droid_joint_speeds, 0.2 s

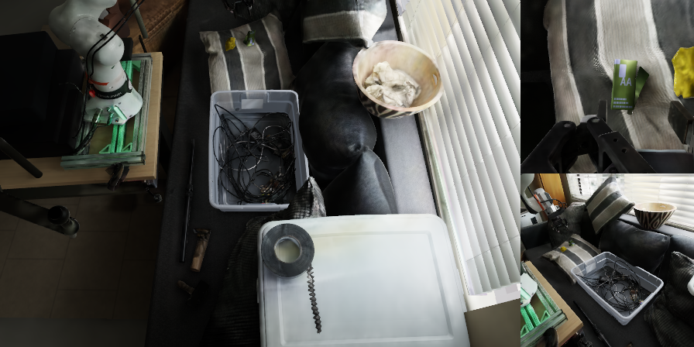R joints 51 45 0 -95 -27 133 -11, 468 471 -2, 22 -25 -94, -96 11 -25, 60. Camera 472 -891 1128, 2 45 -89, 100 -6 -1

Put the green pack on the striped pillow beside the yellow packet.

[0.00, 0.00, 0.00, 0.00, 0.00, 0.00, 0.00, 0.31]
